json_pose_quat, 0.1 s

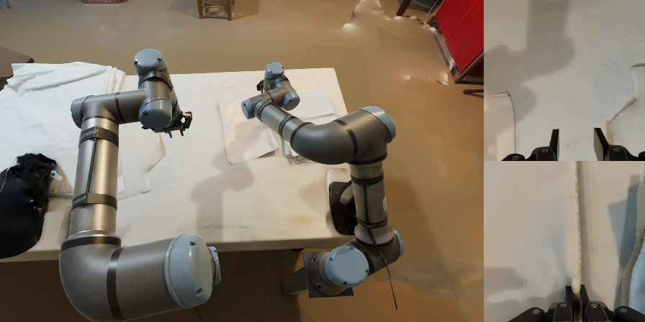R 717 -140 33, 0 0 -100, 18 -98 0, 9. L 448 231 322, -1 -1 -100, -12 99 -1, 36. Camera -87 34 1096, 47 -3 -88, -5 -100 1
{"right": {"position": [0.717, -0.140, 0.033], "rotation": [0.002, 0.996, 0.089, 0.000], "gripper": 0.009}, "left": {"position": [0.448, 0.231, 0.322], "rotation": [0.004, 0.060, -0.998, 0.003], "gripper": 0.036}}

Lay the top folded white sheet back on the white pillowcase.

{"right": {"position": [0.719, -0.164, 0.112], "rotation": [0.001, 0.996, 0.089, 0.003], "gripper": 0.000}, "left": {"rotation": [0.005, 0.060, -0.998, 0.003]}}
